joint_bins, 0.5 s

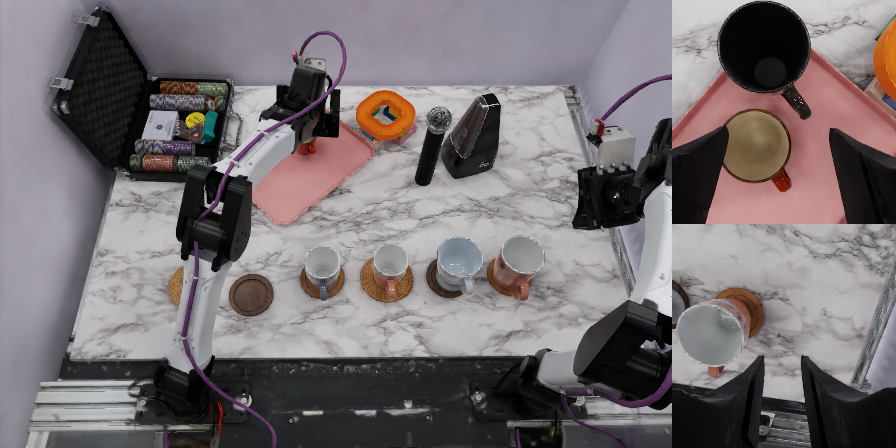R joints -27 78 78 -67 -18 -33, 267 -395 199, 48 10 -87, 18 -98 -1, 30. L joints -22 135 115 -18 -12 -11, 589 95 87, 79 -9 -61, -11 -99 2, 83. Camera -165 47 947, 49 -1 -87, -1 -100 0

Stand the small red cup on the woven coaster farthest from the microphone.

128 128 128 128 128 128 92 129 128 128 128 131 130 255
